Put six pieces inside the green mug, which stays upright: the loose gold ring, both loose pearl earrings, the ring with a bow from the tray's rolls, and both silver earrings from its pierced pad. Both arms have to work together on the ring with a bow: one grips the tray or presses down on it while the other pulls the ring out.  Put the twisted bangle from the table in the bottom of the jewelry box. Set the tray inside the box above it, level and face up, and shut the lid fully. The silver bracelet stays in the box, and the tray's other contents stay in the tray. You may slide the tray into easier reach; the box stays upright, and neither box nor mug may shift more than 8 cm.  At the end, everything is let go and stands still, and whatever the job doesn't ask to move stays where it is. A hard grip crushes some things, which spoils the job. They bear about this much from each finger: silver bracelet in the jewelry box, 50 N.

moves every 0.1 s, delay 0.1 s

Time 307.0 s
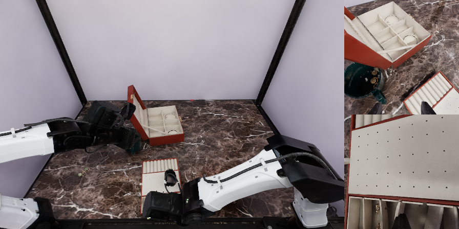C540 R489659316463581545592537511002 L465619361541568561587491451045

R501493501 L500489501510499503500
R501494501 L498490503508498502500
R501493501 L496491505507497501500
R501494500 L495491505506497500500
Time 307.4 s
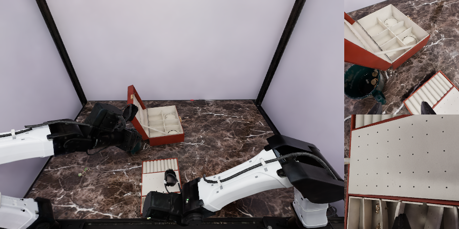C540 R489659316463581545592537511002 L466618359540567563586496450045

R501494500 L496491505506498500500
R501494500 L497491504506498499500
R500493500 L497492504505499499500
R500493501 L498494502504499499500
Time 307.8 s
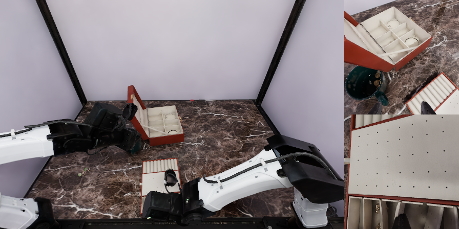C540 R489659316463581545592537511002 L465617360539565565587498451045

R500494500 L498498501
R499494500 L498503500
R499495500 L499504499
R497495501 L500503499
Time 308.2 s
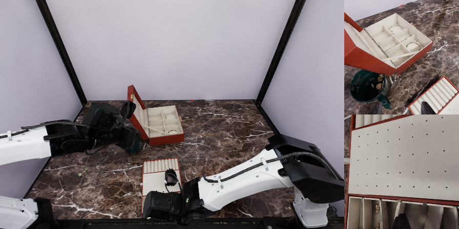C540 R490658316464582545593535511002 L465615361539562568587499451045

R497496500
R496497500
R496497500
R496497500
R496498500
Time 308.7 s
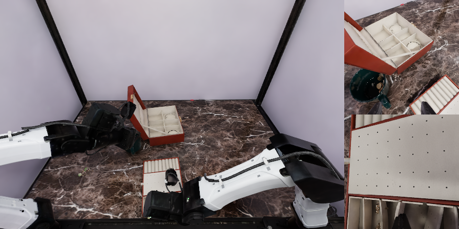C540 R490658316464582545593535511002 L465616361539562568587499451045

R496498500
R496499500
R497499500
R497499500
hold
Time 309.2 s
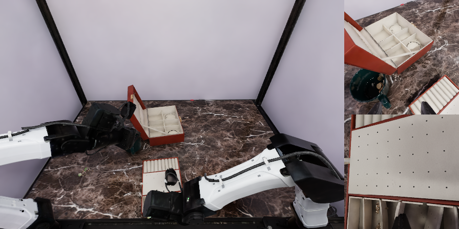C540 R490657316463581545593536511002 L465616361539562568587499451045

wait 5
R501490500
R502478500
R506462508
R512450516
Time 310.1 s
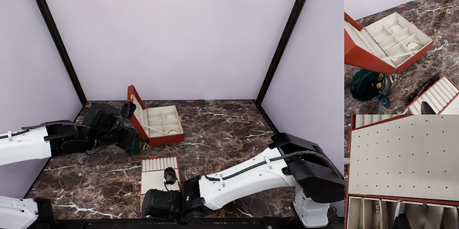C540 R488654316462581545592538511002 L465616361539563568587499451045

R522449532500498497499
R530454546500497495499
R533468551500497493499
R531479546499496492499
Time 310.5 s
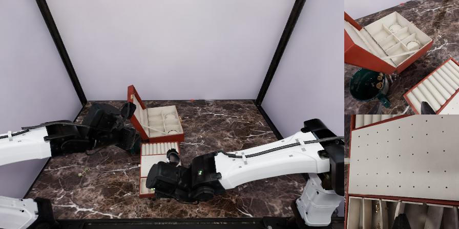C540 R491636325458578545590542511002 L465616361539563567587499451045

R524486537499494492499
R516494521498493493499
R513495524498494494499
R513495529498495496499
